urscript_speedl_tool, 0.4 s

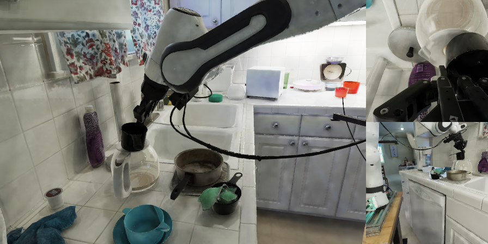R -140 251 680, -44 86 27, -34 12 -93, 4. Camera 464, -2 35 94, 100 5 0

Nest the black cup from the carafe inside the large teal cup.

speedl(in_tool([0.098, 0.164, -0.039, -0.20, 0.27, -0.32]), a=5)
rq_move(255)
